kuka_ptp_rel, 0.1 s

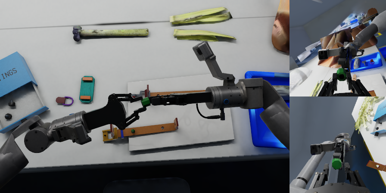R joints 54 45 -68 -76 107 49 55, 437 -32 270, -5 99 12, 35 13 -93, 35. L joints -71 57 98 -99 -56 -38 -20, 430 5 271, 23 -96 13, -89 -26 -37, 21. Camera 279 3 850, 28 -2 -96, -6 -100 0

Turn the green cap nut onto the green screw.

R: PTP_REL {A1 0.02, A2 -0.16, A3 0.04, A4 -0.08, A5 0.32, A6 -0.05, A7 -0.55}
R: GRIP(34.6)
L: GRIP(9.8)
